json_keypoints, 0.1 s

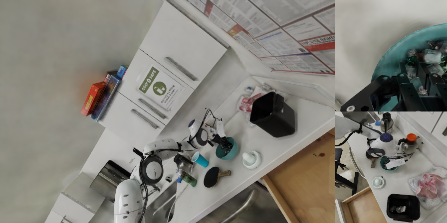R 773 -9 27, 17 4 -98, -96 -20 -18, 24. Camera 108 -664 597, 66 75 -7, 40 -43 -81
{"arm": {"points": [752.2, -13.0, 144.8, 794.2, -4.4, 30.6, 751.9, -13.0, 22.8]}}

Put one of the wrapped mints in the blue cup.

{"arm": {"points": [749.9, -12.8, 140.3, 791.6, -4.4, 25.9, 748.6, -12.9, 18.2]}}
